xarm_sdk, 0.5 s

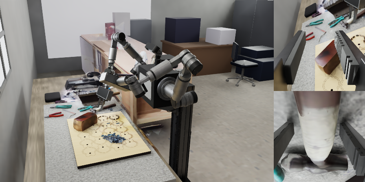R 444 -306 15, 40 13 -91, -30 95 1, 44. L 490 200 388, 16 -92 -35, -88 2 -47, 28. Base. Head 0 51. Camera 796 1513 835, -33 -88 -34, -94 35 0
right.set_servo_cartesian([444.3, -306.2, 15.1, 179.6, 24.6, -162.7])
right.set_gripper_position(405)
left.set_servo_cartesian([490.0, 200.1, 388.0, -126.5, -54.3, -139.0])
left.set_gripper_position(255)
base.move(0.0, 0.0, 0.0)
head.move(0.0, 51.5)

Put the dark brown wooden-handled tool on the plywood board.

right.set_servo_cartesian([444.8, -305.7, 14.8, 179.6, 24.6, -162.7])
right.set_gripper_position(0)
left.set_servo_cartesian([490.1, 200.1, 387.9, -126.6, -54.4, -138.9])
left.set_gripper_position(241)
head.move(0.0, 51.4)
